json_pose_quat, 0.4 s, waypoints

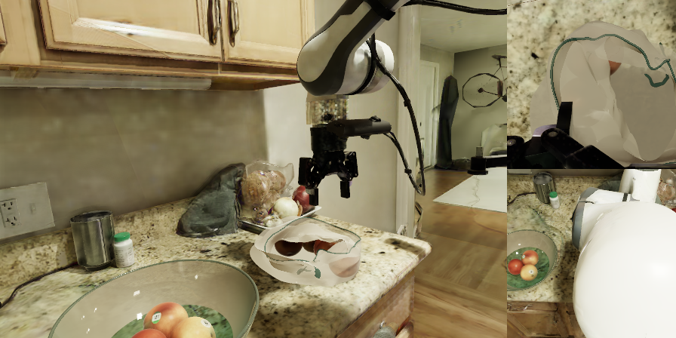R 524 -237 173, -2 2 -100, 47 88 1, 88. Camera 319 390 366, 53 -83 -17, -85 -53 -6
{"arm": {"position": [0.524, -0.237, 0.173], "rotation": [0.014, -0.241, -0.970, -0.008], "gripper": 0.088}}

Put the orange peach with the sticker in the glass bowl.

{"arm": {"position": [0.553, -0.292, 0.101], "rotation": [0.003, -0.328, -0.945, 0.000]}}
